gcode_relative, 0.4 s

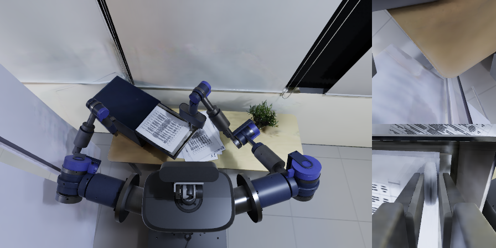R 416 -19 273, 3 5 -100, -57 -82 -6, 10. L 419 475 212, 1 1 -100, -68 -73 -1, 90. Camera -157 3 1420, 45 0 -89, 0 -100 -1

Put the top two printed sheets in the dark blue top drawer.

T1 G91 G1 X2.2 Y2.9 Z-19.6 A-0.6 B0.0 C0.0 S0.0
